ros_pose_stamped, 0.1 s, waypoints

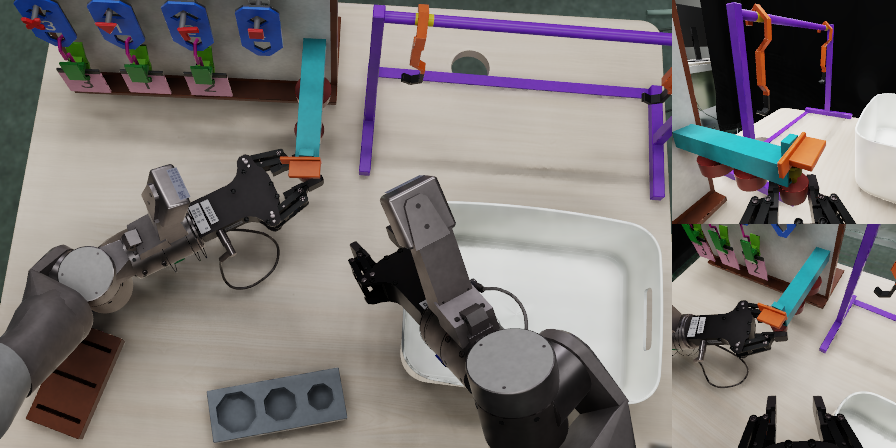R 347 -18 156, 61 43 -67, 52 -85 -8, 34. L 444 64 96, 50 -86 3, -86 -51 -1, 26. Camera 124 9 975, 28 2 -96, 7 -100 0
right_pose: {position: {x: 0.3469, y: -0.0184, z: 0.1555}, orientation: {x: -0.883, y: -0.229, z: -0.382, w: 0.146}}
right_gripper: {position: 0.0344}
left_pose: {position: {x: 0.4437, y: 0.0644, z: 0.0955}, orientation: {x: 0.602, y: -0.349, z: 0.625, w: 0.354}}
left_gripper: {position: 0.0257}

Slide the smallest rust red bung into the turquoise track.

right_pose: {position: {x: 0.3470, y: -0.0186, z: 0.1547}, orientation: {x: -0.883, y: -0.229, z: -0.382, w: 0.146}}
right_gripper: {position: 0.0350}
left_pose: {position: {x: 0.4498, y: 0.0653, z: 0.0965}, orientation: {x: 0.602, y: -0.348, z: 0.626, w: 0.354}}
left_gripper: {position: 0.0149}
